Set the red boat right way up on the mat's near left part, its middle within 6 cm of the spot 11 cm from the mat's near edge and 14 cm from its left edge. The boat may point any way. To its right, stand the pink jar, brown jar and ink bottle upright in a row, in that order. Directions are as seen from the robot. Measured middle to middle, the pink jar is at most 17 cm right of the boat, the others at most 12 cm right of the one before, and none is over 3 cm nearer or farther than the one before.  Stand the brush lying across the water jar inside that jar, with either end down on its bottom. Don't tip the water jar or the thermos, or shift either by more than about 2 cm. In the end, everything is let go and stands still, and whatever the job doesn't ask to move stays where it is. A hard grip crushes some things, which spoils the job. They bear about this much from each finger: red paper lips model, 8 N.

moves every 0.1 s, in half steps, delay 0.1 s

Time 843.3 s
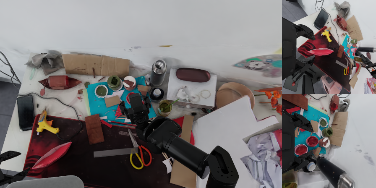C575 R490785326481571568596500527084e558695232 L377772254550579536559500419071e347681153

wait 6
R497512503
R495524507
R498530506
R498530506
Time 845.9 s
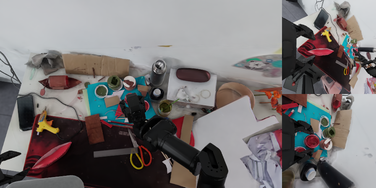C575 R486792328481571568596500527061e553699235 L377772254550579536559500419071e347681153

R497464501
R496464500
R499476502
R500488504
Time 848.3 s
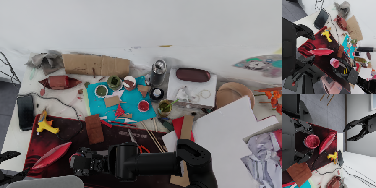C575 R424785254431571512516500599061e546699243 L377772254550579536559500419071e347681153

R495498496
R495498496
R497498497
hold
hold
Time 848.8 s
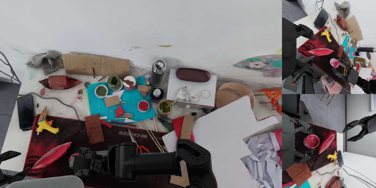C575 R424785254430571511516500599061e545700243 L377772254550579536559500419071e347681153

hold
R498512499
R498524499
R500532496
R500528494
R500524496
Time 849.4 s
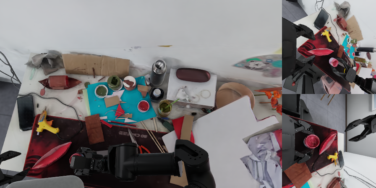C575 R424789254430571511516499599061e544701242 L377772254550579536559500419071e347681153

R500524496
R500520496
R501514496
R501506498499500502524
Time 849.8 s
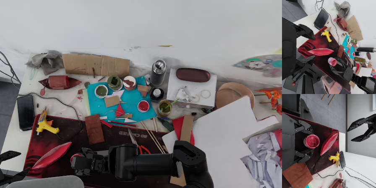C575 R423793254430571511516500599062e543703242 L377772254550579536559500419071e347681153

R501504498499500502524
R503502497498500499519
R508502496499502497508
R510490497
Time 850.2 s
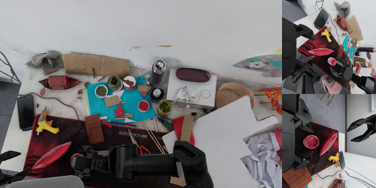C575 R423793254429570511515500599083e543703242 L377772254550579536559500419071e347681153

R513478500
R514474503
R516476504
R516476502
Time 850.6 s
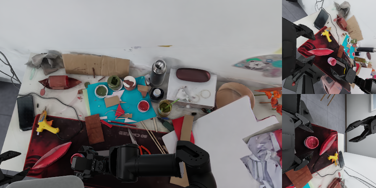C575 R424788253430570511515500599084e546701242 L377772254550579536559500419071e347681153

R515474501
R515474501
R514476503
R514476503
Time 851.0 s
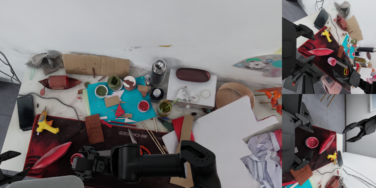C575 R427783253430570511515500599084e549697241 L377772254550579536559500419071e347681153

R515474501
R512484502
R507496505
R506504502
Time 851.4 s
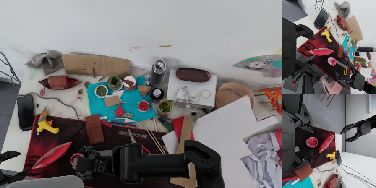C575 R428778253430570511515500599084e551695241 L377772254550579536559500419071e347681153

R506504502
R506504502
R504504501
R504504501
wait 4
R504504517e500500500
R515514563504506495500e497500503
R530520631511516489500e491502507
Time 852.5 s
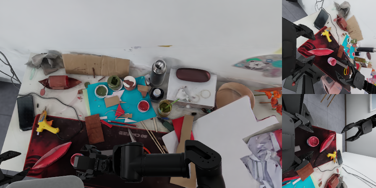C575 R430780256431571512517500599084e551695241 L377772254550579536559500419071e347681153

R549520683512524485500e485504511
R571510721510530485500e484504513
R597498737507538486500e482504513
R618484737504546491500e482504513
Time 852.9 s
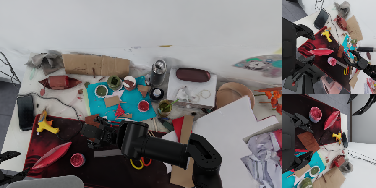C575 R443784294443577528533491594084e548695243 L377772254550579536559500419071e347681153

R635478711498548495500e482504513
R641474677492548499500e485504511
R635476636488546504500e486504510
R615480599488540508500e489504507
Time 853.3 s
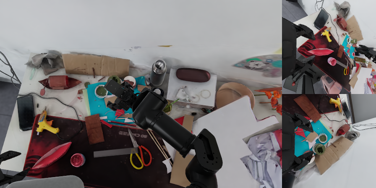C575 R471780334458581541562492578084e545696246 L377772254550579536559500419071e347681153

R586488562490530509500e492504505
R548494531493518506500e494502504
R515498510497506503500e495502502
R496500500
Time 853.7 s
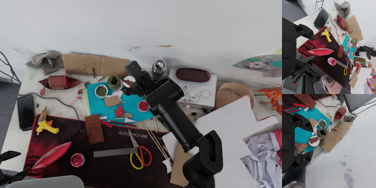C575 R488778345463582544576500565084e544696246 L377772254550579536559500419071e347681153

R494502500
R494502498
R494500498
R494500498
R496500500
hold
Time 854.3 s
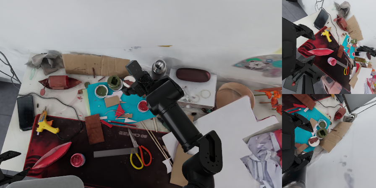C575 R487778345462582543576500565084e544696246 L377772254550579536559500419071e347681153

hold
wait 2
R499512502
R496524505
R497520501
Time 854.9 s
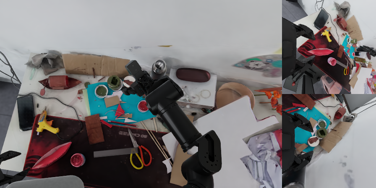C575 R487779346462582544576500565084e543697247 L377772254550579536559500419071e347681153

R497518501
R495522507
R494530504
R495532502501502498500
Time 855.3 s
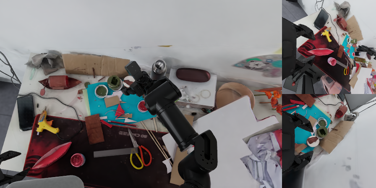C575 R486783347462582544576500565084e541698247 L377772254550579536559500419071e347681153

R497530503
R492530504
R496530505
R496530505
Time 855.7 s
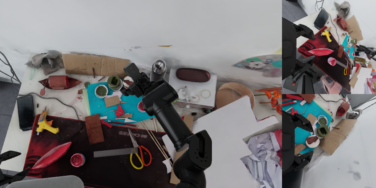C575 R485789348463582544576499565084e537700248 L377772254550579536559500419071e347681153

R497526503
R495524502
R497516503
R497510501
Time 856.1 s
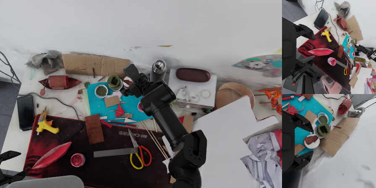C575 R484794349463582544576499565084e534702249 L377772254550579536559500419071e347681153

R499504502500500500466
R498502499500500500466
R500500500500500500472
R500500500500498500488
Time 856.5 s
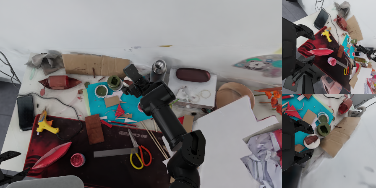C575 R484795349463582544576500564063e533702249 L377772254550579536559500419071e347681153

R503494499500500500488
R504488500500500500488
R508476501
R509468504
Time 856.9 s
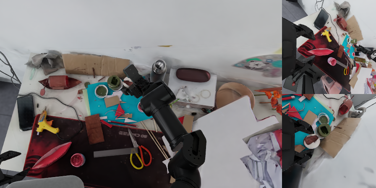C575 R485794348463582543576500565063e534702249 L377772254550579536559500419071e347681153

R510462508
R509462505
R511464504
R511464506
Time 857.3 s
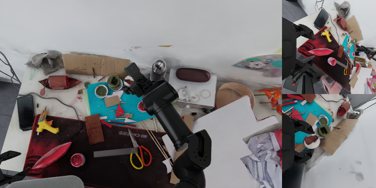C575 R486789347463582543576500565063e537700248 L377772254550579536559500419071e347681153

R511464506
R511464506
R511464506
R511464504
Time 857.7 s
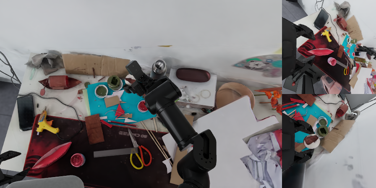C575 R488783347463582543576500565063e541698248 L377772254550579536559500419071e347681153

R511462506
R511464506
R511462506
R511464504
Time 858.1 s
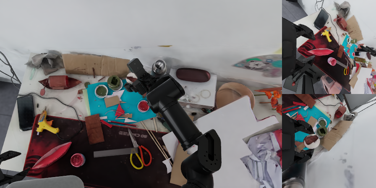C575 R489777347463582543576500565063e543695248 L377772254550579536559500419071e347681153

R511464504
R507476505
R504486506
R500494504
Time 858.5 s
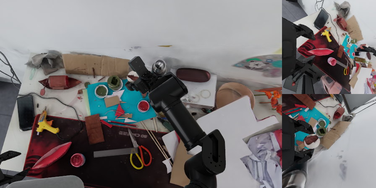C575 R491773347463582543576500565063e545693247 L377772254550579536559500419071e347681153

R503494503
R503494503
R503494503
R500496504
R501496503
hold
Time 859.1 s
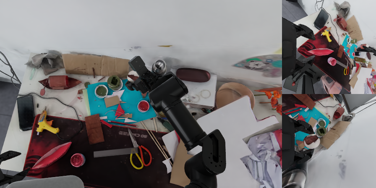C575 R491772347463582544576500565063e546693247 L377772254550579536559500419071e347681153

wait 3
R491502495501496498490e499498502
R465504480504482495490e502496501
R430510454508464490490e504494500
R401520418509448488490e510492497
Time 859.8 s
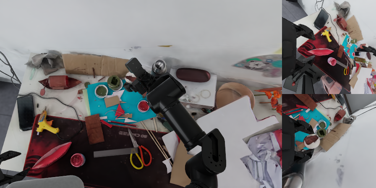C575 R486773345461582543570496571063e546692247 L377772254550579536559500419071e347681153

R382532377507434488490e512490496
R377544332504426489490e515488495
R383550287499422491490e518488492
R403552252491422495490e519488490
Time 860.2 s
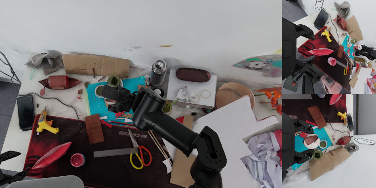C575 R462779318451583526529488595063e549690246 L377772254550579536559500419071e347681153

R426540237487426500490e519488490
R453526245486432503490e519488490
R473512270483444504490e516490491
R491504319486460503490e511492493
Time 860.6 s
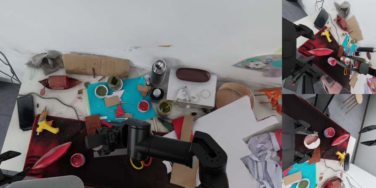C575 R448785267446584492479495598063e552688244 L377772254550579536559500419071e347681153

R497498390490476503490e508494496
R502498456496490500490e503498499
R503500493
hold
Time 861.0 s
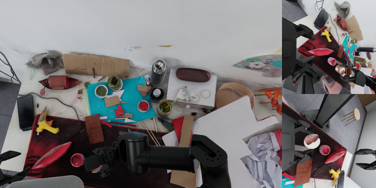C575 R447785248446582480465500594063e553687244 L377772254550579536559500419071e347681153

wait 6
R499512497
R499524497
R498532495499498502490
R498528495
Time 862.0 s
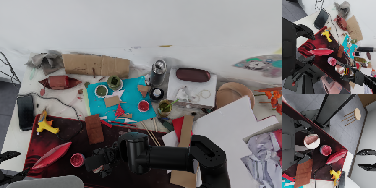C575 R447788248446582480464500593063e553688243 L377772254550579536559500419071e347681153

R500526496
R498522495
R497516497
R497510497
